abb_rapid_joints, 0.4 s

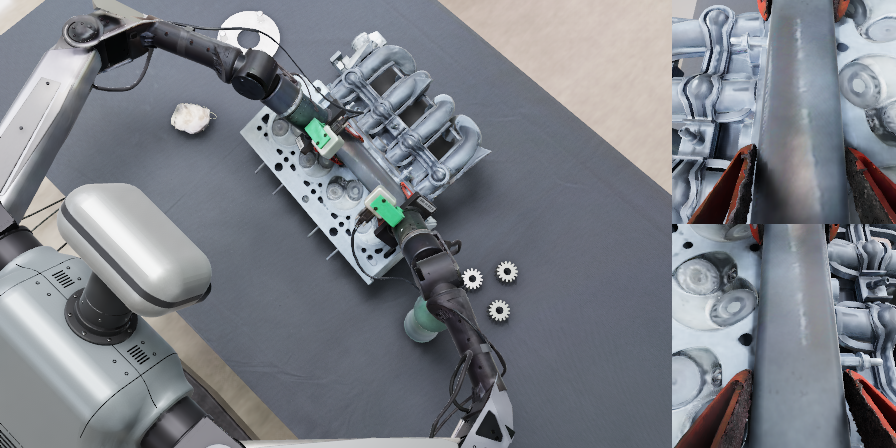R joints 29 131 -69 -19 -32 -27, 513 -127 174, 40 68 -62, 89 -11 45, 50. L joints -30 152 -86 4 34 44, 530 4 173, 23 -74 -64, -90 9 -43, 50. Camera 153 -307 1424, 20 18 -96, 69 -73 1
T_ROB_R: MoveAbsJ [28.5,131.4,-69.1,-18.8,-32.3,-27.2], vmax, fine, tool0;
T_ROB_R: g_MoveTo 49.8;
T_ROB_L: MoveAbsJ [-30.1,151.8,-85.6,3.6,34.5,44.2], vmax, fine, tool0;
T_ROB_L: g_MoveTo 50.1;

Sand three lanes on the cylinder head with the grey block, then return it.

T_ROB_R: MoveAbsJ [27.5,127.4,-68.6,-15.0,-33.2,-32.1], vmax, fine, tool0;
T_ROB_R: g_MoveTo 8.4;
T_ROB_L: MoveAbsJ [-28.8,156.1,-86.6,7.3,35.0,40.2], vmax, fine, tool0;
T_ROB_L: g_MoveTo 7.5;
